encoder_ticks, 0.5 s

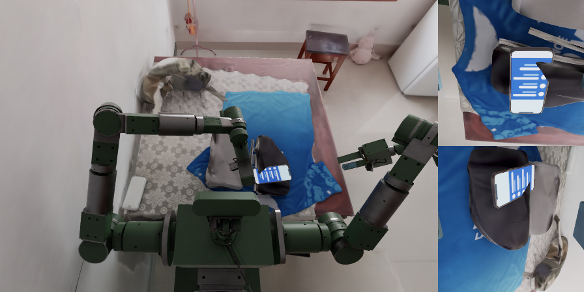R joints 55 76 -137 -102 -138 96 108, 275 -476 235, -3 79 -61, -4 61 79, 82. L joints 136 -102 -160 -83 40 -61 4, 238 -95 227, 3 -20 -98, 99 13 0, 86. Camera -115 30 1073, 48 -2 -88, 0 -100 2
2675,2912,493,893,483,3137,3276,82,3596,890,231,1100,2506,1355,2089,86

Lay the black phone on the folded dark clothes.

2675,2912,493,893,483,3137,3276,82,3582,894,243,1097,2486,1359,2104,86
